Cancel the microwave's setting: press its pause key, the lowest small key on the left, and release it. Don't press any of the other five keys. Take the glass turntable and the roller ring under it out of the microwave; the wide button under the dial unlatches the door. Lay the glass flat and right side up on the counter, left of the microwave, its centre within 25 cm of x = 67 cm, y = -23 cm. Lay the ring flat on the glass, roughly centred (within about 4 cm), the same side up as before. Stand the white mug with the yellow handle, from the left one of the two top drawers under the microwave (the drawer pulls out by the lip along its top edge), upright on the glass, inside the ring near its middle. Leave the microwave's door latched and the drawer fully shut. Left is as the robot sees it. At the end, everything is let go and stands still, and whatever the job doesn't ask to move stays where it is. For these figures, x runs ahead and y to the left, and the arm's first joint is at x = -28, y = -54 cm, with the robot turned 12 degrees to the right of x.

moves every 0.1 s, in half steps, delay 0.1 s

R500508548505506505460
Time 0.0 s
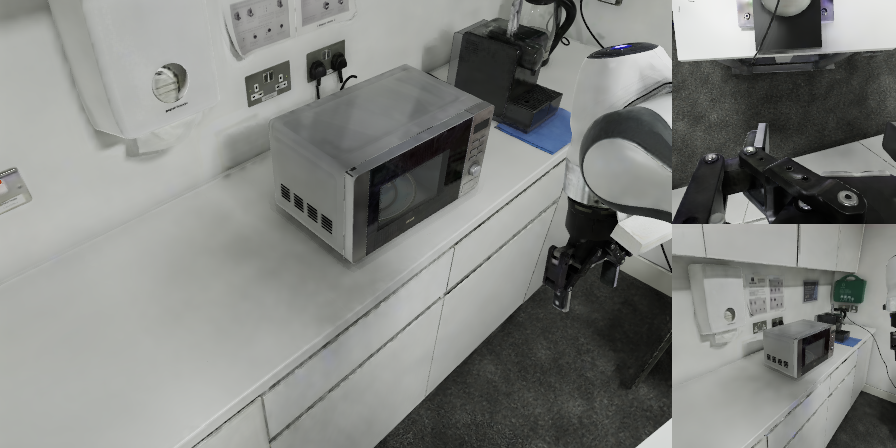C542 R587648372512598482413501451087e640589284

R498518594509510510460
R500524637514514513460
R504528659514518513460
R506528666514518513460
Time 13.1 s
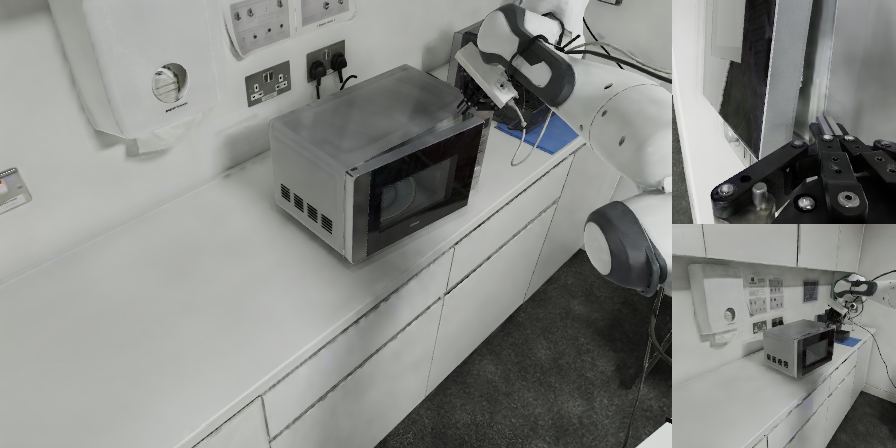C542 R567652511467588533438453563000e604612371

hold
hold
hold
hold
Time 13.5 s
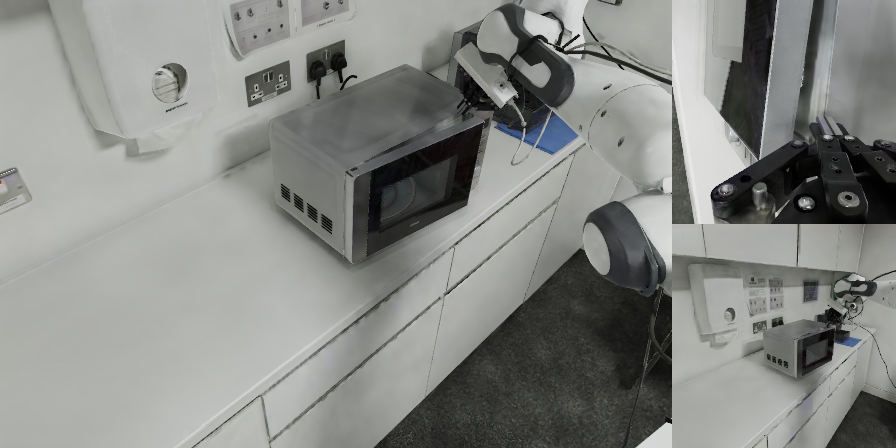C542 R567652511467589533438454563000e604612371

R499510498
R501522496
R502536493
R505546488
R509540481504496501500
R512530470507490502500
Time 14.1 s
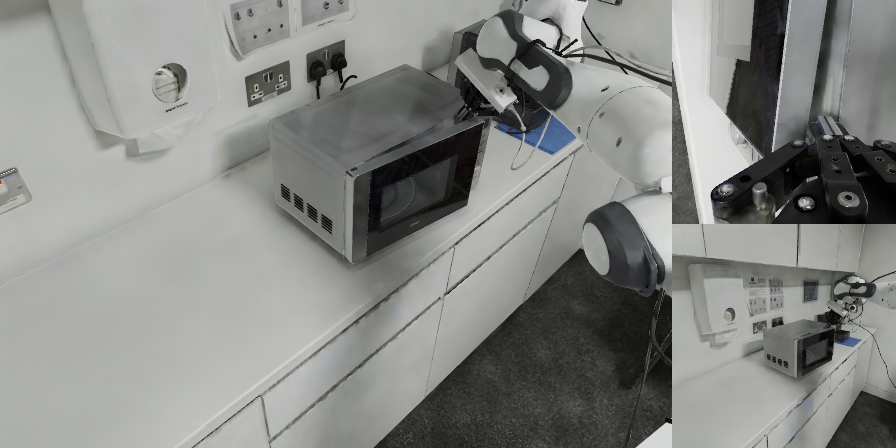C542 R568656511468589532438455564000e604612371

R519514449507482504500
R525502433506478507500
R532494411506472509500
R536492395506468513500
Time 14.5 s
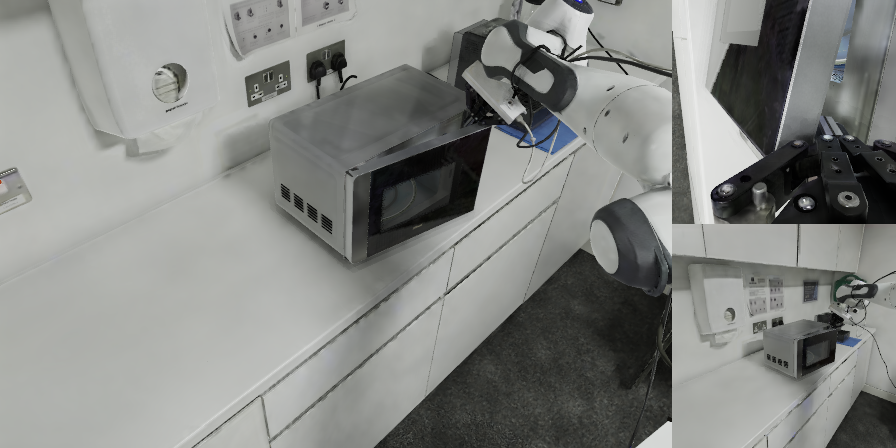C542 R573660508468589532434455560000e605608368

R541494375506462515500
R545496359507458517500
R544498341507454519500
R538500328507452519500
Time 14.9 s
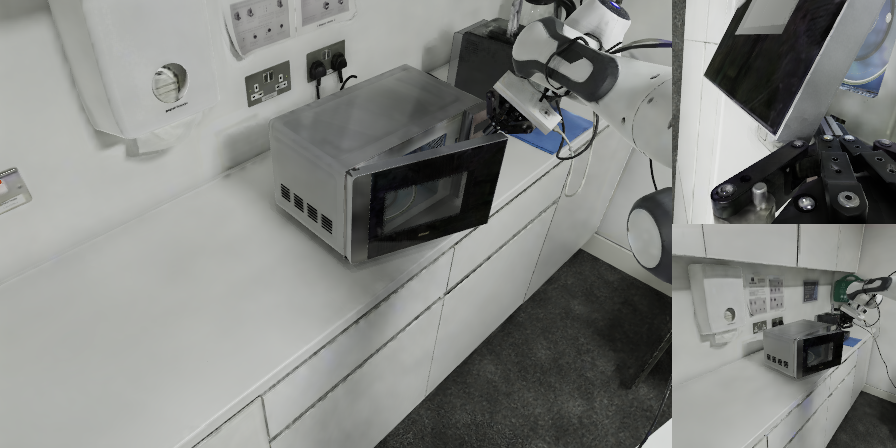C542 R581659496461588527426453548000e611599358

R528500312507450519500
R519500304505450519500
R505498298506452521500
R495498298506454521500
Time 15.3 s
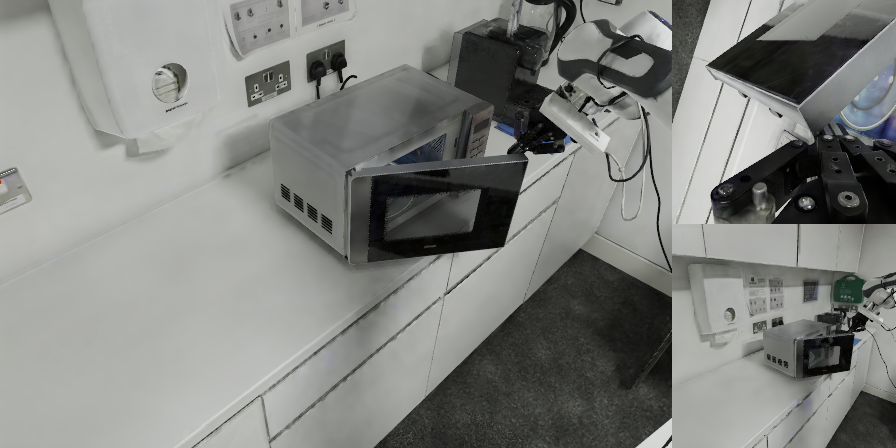C542 R588659475452586517419449530000e618590344

R483500299508460521500
R475500302508464521500
R463500303508470521500
R455502305507476519500
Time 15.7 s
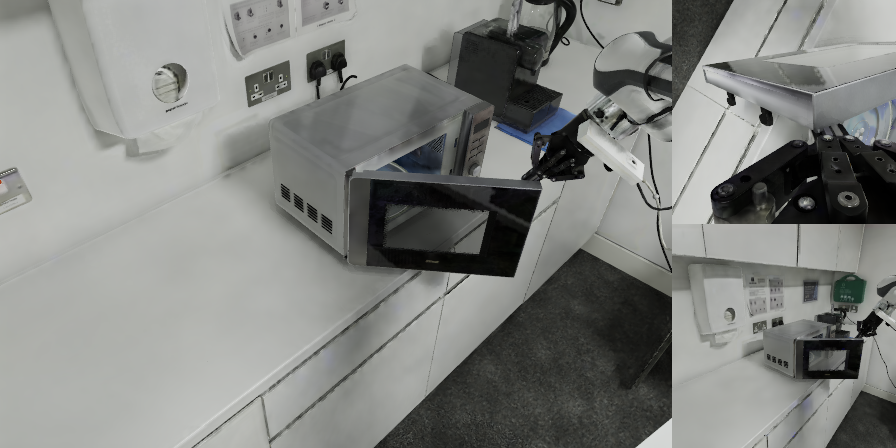C542 R588659451444582507419443515000e625585328

R446502308509480516500
R438504312509482516500
R428504319508484514500
R422506328510486514500
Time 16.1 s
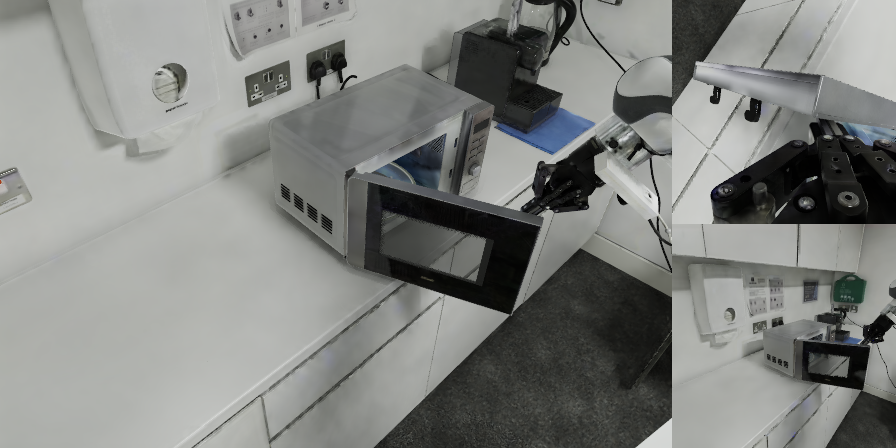C542 R581658427438578501422438507000e631583310

R418508344510488514500
R416508359510490514500
R419508379508494514500
R422508397506498515500
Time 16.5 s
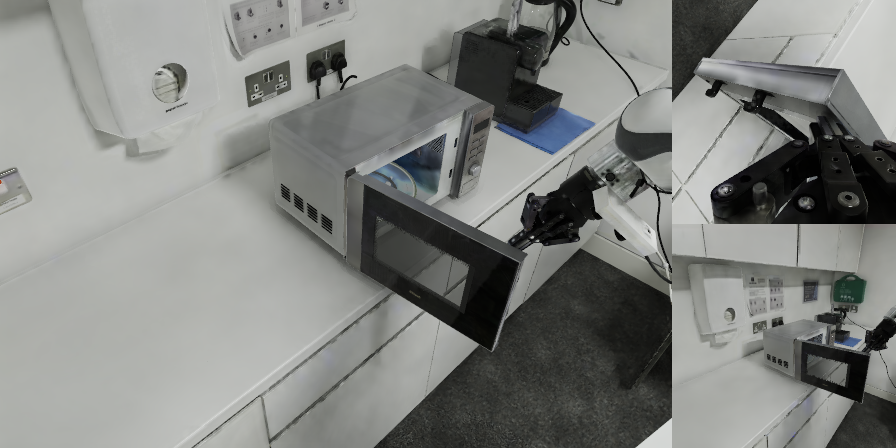C542 R570658407435576496424435499000e636585294

R432508417506500513500
R440508431505500511500
R460506453505502509500
R476506471504504507500
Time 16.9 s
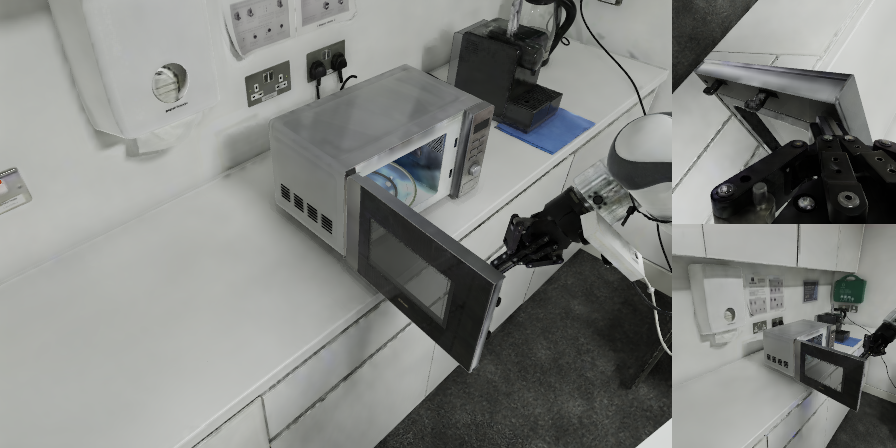C542 R561658396433574494426432496000e639588287

R487506483504506507500
R491506488504506507500
R491506490504506507500
R491506490504506507500
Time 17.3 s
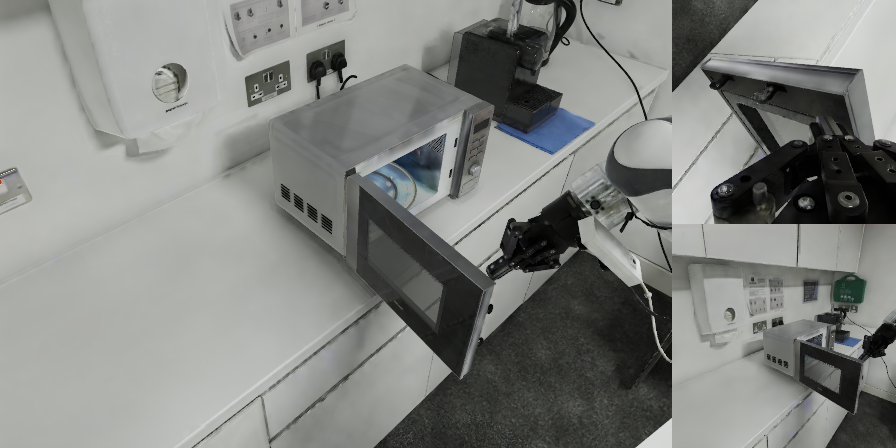C542 R560658394432573494427432496000e640589285

R493504489504504505500
R495502491
R498500494
hold
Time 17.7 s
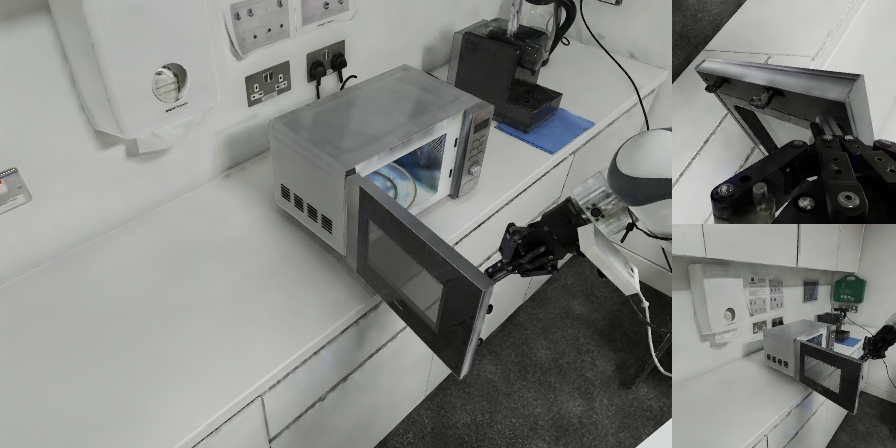C542 R559659393430572496428430496000e641590284

hold
hold
hold
hold
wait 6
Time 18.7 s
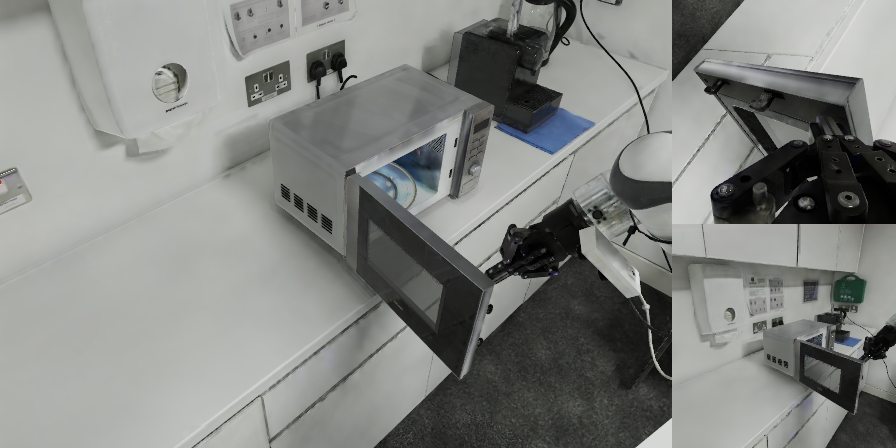C542 R559659392430571497429430496000e642590283

R499498502
R499498502
hold
hold
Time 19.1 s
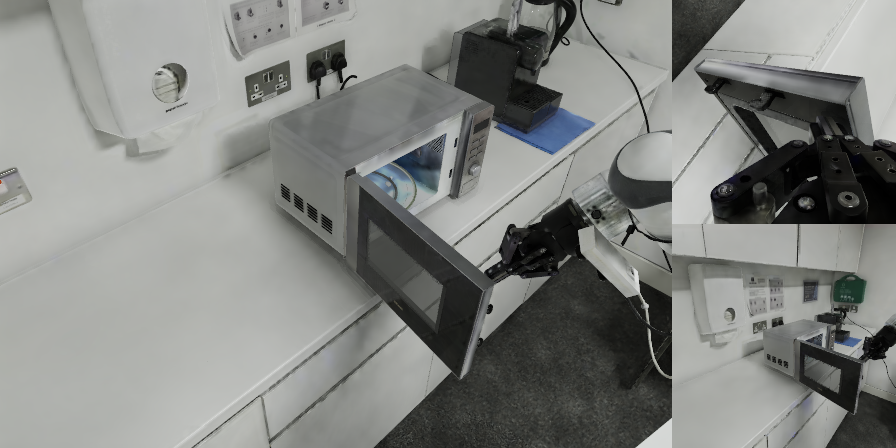C542 R559659393430572497429430496000e642590283

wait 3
R518502537499512513500
R537506575500522525500
R552516608501530533500
R561528624501534535500
